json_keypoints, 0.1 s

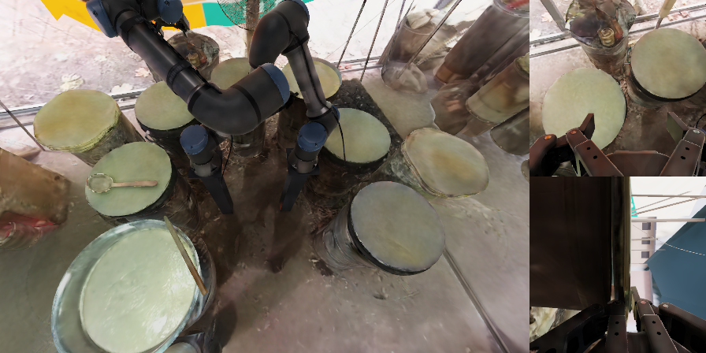R 468 -272 6, 59 -81 -2, 2 -1 100, 10. L 373 307 400, 47 0 -88, 0 -100 0, 88. Camera -513 -4 868, 44 -4 -90, -5 -100 2
{"right": {"points": [397.8, -174.6, 9.1, 467.7, -271.6, -8.8, 468.3, -272.1, 21.5]}, "left": {"points": [315.7, 307.6, 505.2, 372.6, 253.3, 399.7, 372.8, 360.9, 399.4]}}

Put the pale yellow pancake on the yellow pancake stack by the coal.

{"right": {"points": [398.3, -174.4, 16.6, 468.0, -271.4, 1.0, 468.9, -271.9, 21.2]}}
